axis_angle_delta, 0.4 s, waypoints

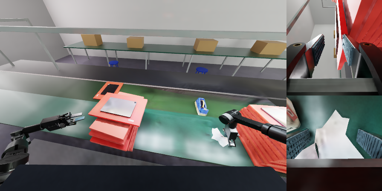R 451 -712 9, -9 -35 -93, -96 28 -1, 82. L 509 449 257, 35 -93 0, 0 0 -100, 33. Base. Camera 108 2 805, 76 0 -65, 1 -100 0

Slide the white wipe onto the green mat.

right position: 0.1 1.9 -0.1; rotation: 0.87 0.09 0.48 0.8; gripper: 8.4
left position: 0.0 0.0 0.0; rotation: -0.75 0.62 0.21 0.4; gripper: 3.6
base: 0.0 0.0 0.0
